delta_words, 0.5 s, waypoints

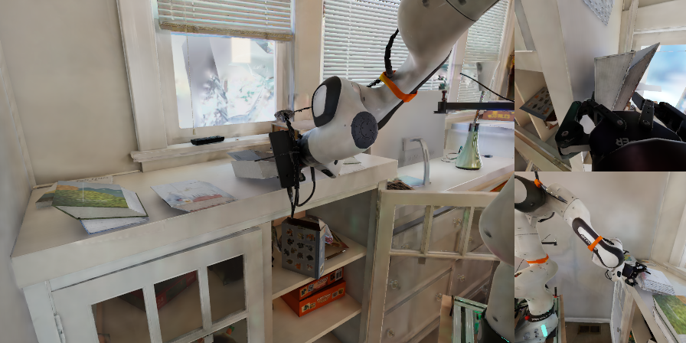R 50 214 841, -46 38 80, -19 -92 33, 83. Camera 277, -1 27 96, 100 3 0

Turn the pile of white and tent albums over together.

R right 40 up 20 near 90 tipnear 5 cw 9 tipleft 7 open 1
